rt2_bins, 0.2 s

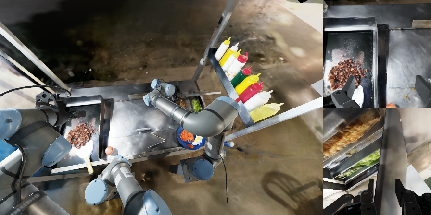R 606 -332 141, 0 -79 -62, 84 -33 42, 34. L 374 365 420, 49 1 -87, -1 -100 -1, 88. Camera 67 3 982, 46 -15 -88, -17 -98 8

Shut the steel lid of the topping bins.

0 122 127 122 130 118 120 144 128 128 128 128 128 128 0
